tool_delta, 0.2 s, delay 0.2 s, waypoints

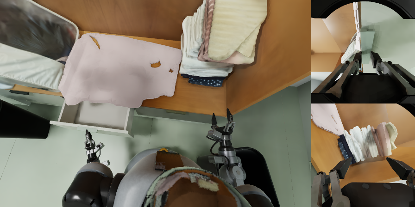R 321 764 205, -4 -2 100, 33 -95 -1, 98. L -431 1018 138, -29 0 96, 0 100 0, 26. Camera 1280, 0 95 30, 100 0 0

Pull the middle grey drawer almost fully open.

R510501509494506487500 L472500443500499500474
